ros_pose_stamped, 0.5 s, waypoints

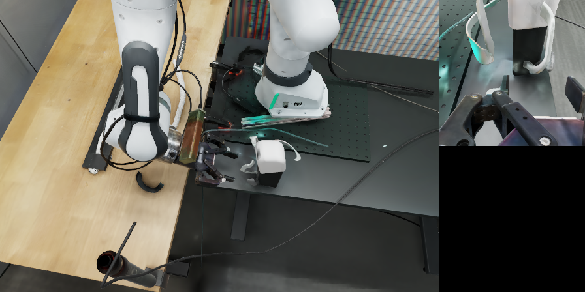R 297 -88 71, -7 88 -46, 100 7 -2, 67. Camera 645 -53 887, -44 -9 -89, -21 98 0
pose: {position: {x: 0.2967, y: -0.0879, z: 0.0706}, orientation: {x: -0.588, y: -0.621, z: -0.349, w: 0.384}}
gripper: {position: 0.0667}

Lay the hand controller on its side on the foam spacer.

pose: {position: {x: 0.3066, y: -0.0377, z: 0.0416}, orientation: {x: -0.584, y: -0.628, z: -0.352, w: 0.376}}
gripper: {position: 0.0660}
